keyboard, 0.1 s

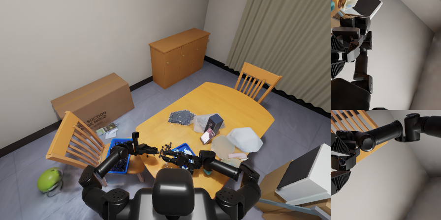R -18 900 391, -97 -24 11, 26 -82 51, 26. L -76 902 423, 89 -33 -30, -45 -57 -69, 13. Camera 1109, -1 75 67, 100 1 0

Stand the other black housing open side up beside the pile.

R> d13 f2 s3 k5 e2 l2 L> a11 f3 w9 i5 e2 j4 x5
